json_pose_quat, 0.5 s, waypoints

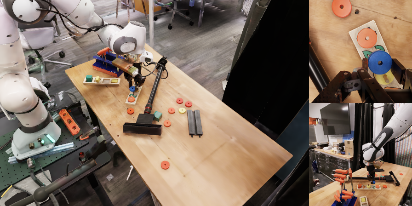R 482 -42 68, -19 -6 -98, -30 95 -1, 36. Camera 82 -814 862, 39 56 -73, 82 -57 0
{"arm": {"position": [0.482, -0.042, 0.068], "rotation": [0.097, 0.150, -0.984, 0.018], "gripper": 0.036}}

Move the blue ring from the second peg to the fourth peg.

{"arm": {"position": [0.515, -0.005, 0.087], "rotation": [-0.013, 0.149, -0.988, 0.032], "gripper": 0.000}}
